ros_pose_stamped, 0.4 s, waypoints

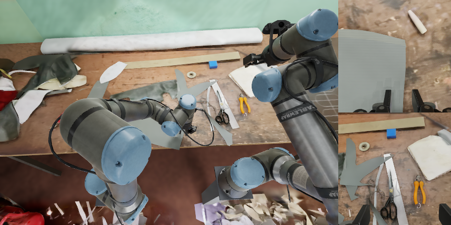R 378 -363 438, 50 -1 -87, -1 -100 1, 88. L 279 -72 27, 0 0 -100, -32 -95 0, 30. Camera -158 8 967, 52 0 -85, -4 -100 -2
right_pose: {position: {x: 0.3783, y: -0.3632, z: 0.4378}, orientation: {x: 0.966, y: -0.006, z: 0.259, w: 0.005}}
right_gripper: {position: 0.0876}
left_pose: {position: {x: 0.2795, y: -0.0721, z: 0.0268}, orientation: {x: -0.986, y: 0.165, z: 0.001, w: 0.002}}
left_gripper: {position: 0.0302}

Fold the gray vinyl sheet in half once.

left_pose: {position: {x: 0.2796, y: -0.0727, z: 0.0196}, orientation: {x: -0.986, y: 0.165, z: 0.001, w: 0.002}}
left_gripper: {position: 0.0298}
